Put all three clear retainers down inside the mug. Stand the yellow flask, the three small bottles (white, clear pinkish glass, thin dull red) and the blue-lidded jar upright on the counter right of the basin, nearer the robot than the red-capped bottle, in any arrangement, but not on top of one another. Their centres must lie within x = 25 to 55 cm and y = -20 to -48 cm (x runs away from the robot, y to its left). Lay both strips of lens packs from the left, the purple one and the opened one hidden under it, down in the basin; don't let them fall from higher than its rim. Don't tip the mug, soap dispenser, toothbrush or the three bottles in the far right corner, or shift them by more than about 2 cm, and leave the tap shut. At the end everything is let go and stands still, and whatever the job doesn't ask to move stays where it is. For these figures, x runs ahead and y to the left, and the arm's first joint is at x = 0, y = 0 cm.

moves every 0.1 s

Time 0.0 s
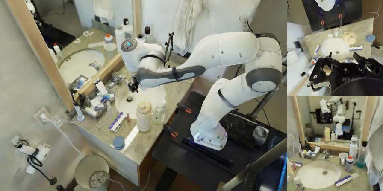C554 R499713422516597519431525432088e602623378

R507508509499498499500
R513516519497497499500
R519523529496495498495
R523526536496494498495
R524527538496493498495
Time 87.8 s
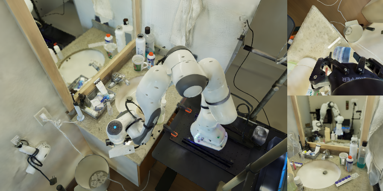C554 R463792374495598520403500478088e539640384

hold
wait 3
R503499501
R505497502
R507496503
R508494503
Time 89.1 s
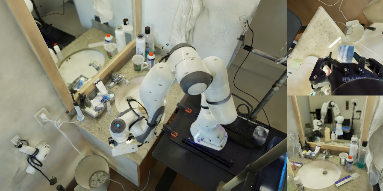C554 R468789376496598520403501478088e542637384

R510497503
R510498503
R510499503
R510500502
R509500502
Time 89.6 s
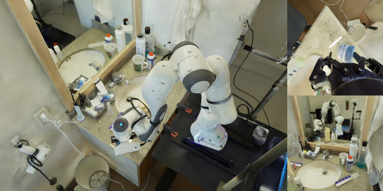C554 R472789377497598521403502478088e545636385

R506501500
R506501500
R506501500
R505501499
R503502498
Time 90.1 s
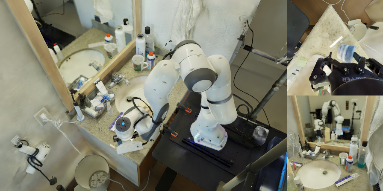C554 R474788378497598521402502478088e546635385

R501502498
R499502497
R499502497
R498502497
R498502498
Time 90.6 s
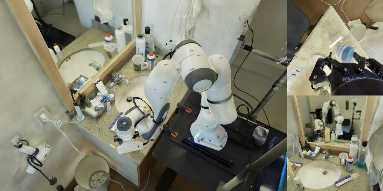C554 R475788378496598521402501478088e546634385

R498501498
R498501499
R498501499
hold
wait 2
R501501503503500501500
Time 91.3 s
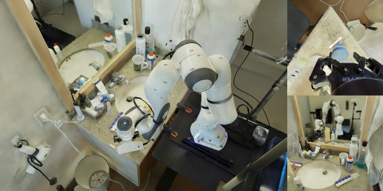C554 R475789378495598520403500478088e546634385

R503502506506500501500
R505502508508500502500
R507503508508500501500
R506503507507501500500
R505505506505501499500
